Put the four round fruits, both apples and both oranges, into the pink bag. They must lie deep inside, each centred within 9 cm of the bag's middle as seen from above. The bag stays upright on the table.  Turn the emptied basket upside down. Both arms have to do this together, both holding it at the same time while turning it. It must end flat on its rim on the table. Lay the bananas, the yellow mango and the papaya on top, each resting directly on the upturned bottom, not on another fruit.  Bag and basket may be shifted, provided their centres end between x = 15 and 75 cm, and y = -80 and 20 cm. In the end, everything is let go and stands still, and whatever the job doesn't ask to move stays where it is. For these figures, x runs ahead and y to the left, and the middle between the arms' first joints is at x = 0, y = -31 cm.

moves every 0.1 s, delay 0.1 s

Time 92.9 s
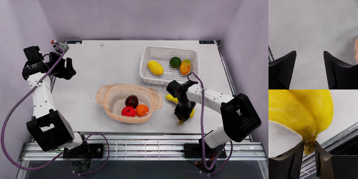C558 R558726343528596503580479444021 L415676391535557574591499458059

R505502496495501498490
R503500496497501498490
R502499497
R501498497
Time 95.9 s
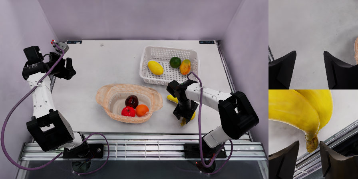C558 R559726343529596499579475444041 L415676391535557574591499458059

R495462502
R498453510496497501500
R502448518494493503500
R506457525493488504500
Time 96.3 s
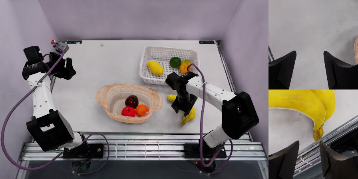C558 R555714349526597503581481444041 L415676391535557574591499458059

R510471527491485503500
R510483525488482502500
R508492514489485501500
R504491519492485502511
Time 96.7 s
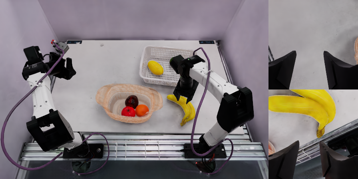C558 R556703361520598503587484454041 L415676391535557574591499458059

R502489521493484503511
R500485532494482503508
R500491524495486502500
R500494522495485502510
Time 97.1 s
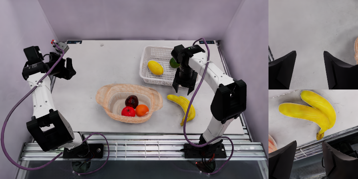C558 R556699371516599504593486467052 L415676391535557574591499458059

R500494522495484502510
R499490532496482503507
R499492539499481504510
R499494538500480503510
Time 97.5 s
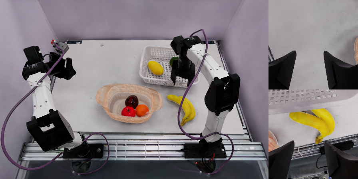C558 R555696382512599506598489481062 L415676391535557574591499458059

R500496531500481503507
R500497533502480503508
R500499536504479503508
R500501531504483503506
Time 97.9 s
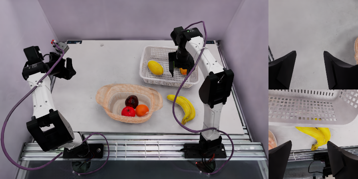C558 R554693394507599512600493499074 L415676391535557574591499458059

R500503534507482502505
R499504538509481502505
R498503535509484502500
R497504542512483502500
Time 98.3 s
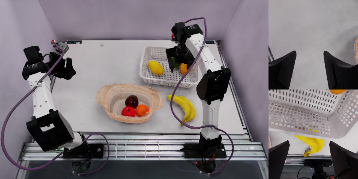C558 R555693403503598519599494516081 L415676391535557574591499458059

R497506546514483501500
R497505539513486501500
R496505545515485501500
R496504549517484500500
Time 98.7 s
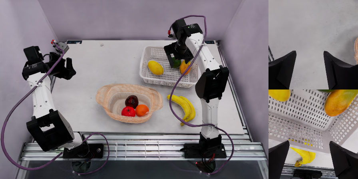C558 R554693413500596529595492529081 L415676391535557574591499458059

R497505544514487500500
R497508549515487498500
R497509550515487497500
R497508550515487497500
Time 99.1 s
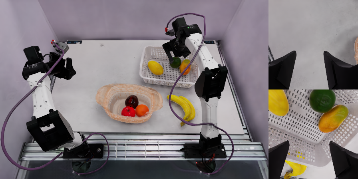C558 R554695423496592539591486540081 L415676391535557574591499458059

R498505540513490498500
R500507533510493499500
R502509526509495499500
R502513523507497500500
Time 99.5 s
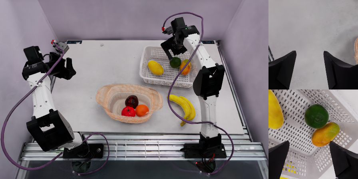C558 R554697432495588547586480547081 L415676391535557574591499458059

R502518520505498500500
R502516517504498500500
R502515516504498500500
R502517514503499500500
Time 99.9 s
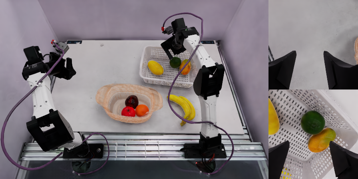C558 R554699435494586550584477549081 L415676391535557574591499458059

R502518513
R502518513503499500500
R502516512
R501513510
